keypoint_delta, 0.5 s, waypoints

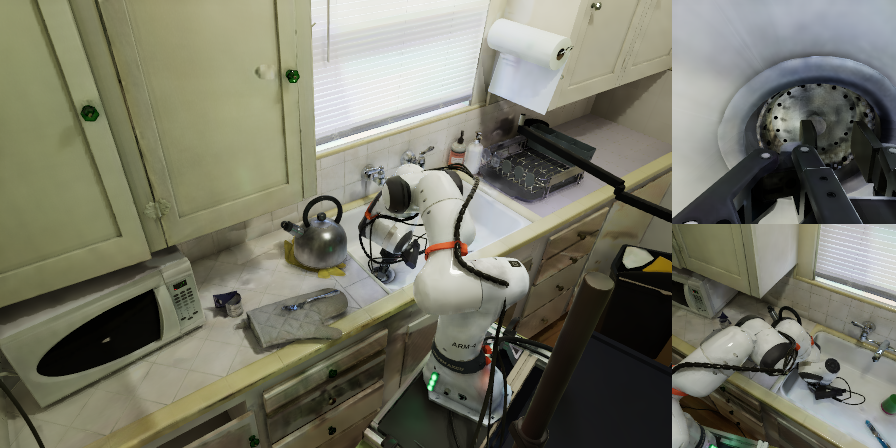R 176 1286 1339, -25 97 5, -29 -3 -96, 30. Camera 1105, 0 61 79, 100 0 0

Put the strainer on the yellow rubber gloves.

R498515507504499502506502510
